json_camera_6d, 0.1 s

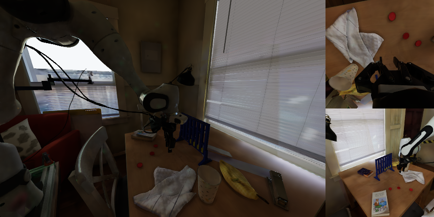R 33 220 534, -1 97 26, -22 -25 94, 46. Camera 453, 0 -97 -24
{"arm": {"position": [0.033, 0.220, 0.534], "rotation": [-0.974, 0.046, -0.220, -0.224, -0.252, 0.941], "gripper": 0.046}}

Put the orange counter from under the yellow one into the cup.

{"arm": {"position": [-0.001, 0.226, 0.552], "rotation": [-0.976, 0.047, -0.210, -0.216, -0.232, 0.949], "gripper": 0.046}}
